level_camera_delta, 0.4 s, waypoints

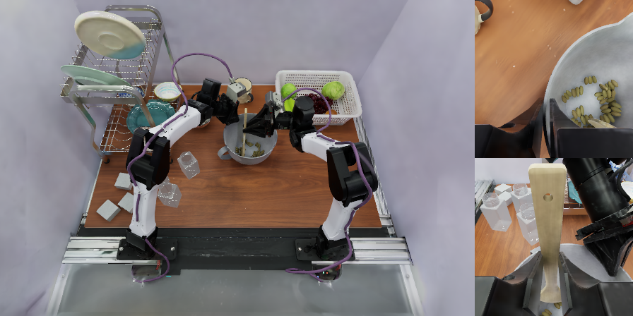R 39 744 533, -100 0 1, 1 2 100, 17. L 4 836 645, 69 59 43, 60 -13 -79, 5. Camera 965, 1 88 48, 100 -1 0

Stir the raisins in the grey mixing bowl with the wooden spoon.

R500490540518523498483 L500501500501499500495
